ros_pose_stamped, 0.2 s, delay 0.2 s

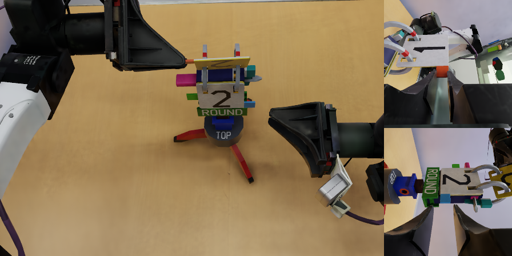R 332 -57 187, -2 100 0, 0 0 100, 31. L 347 90 358, 6 -100 -3, -43 -6 90, 17. Camera 2 -2 854, 43 12 -90, 6 -99 -10
right_pose: {position: {x: 0.3318, y: -0.0568, z: 0.1869}, orientation: {x: 0.007, y: -0.706, z: -0.708, w: 0.006}}
right_gripper: {position: 0.0305}
left_pose: {position: {x: 0.3474, y: 0.0897, z: 0.3581}, orientation: {x: 0.706, y: -0.136, z: 0.173, w: 0.673}}
left_gripper: {position: 0.0172}

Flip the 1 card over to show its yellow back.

right_pose: {position: {x: 0.3318, y: -0.0568, z: 0.1871}, orientation: {x: 0.008, y: -0.706, z: -0.708, w: 0.005}}
right_gripper: {position: 0.0317}
left_pose: {position: {x: 0.3993, y: 0.0974, z: 0.3679}, orientation: {x: 0.714, y: 0.038, z: -0.035, w: 0.699}}
left_gripper: {position: 0.0035}
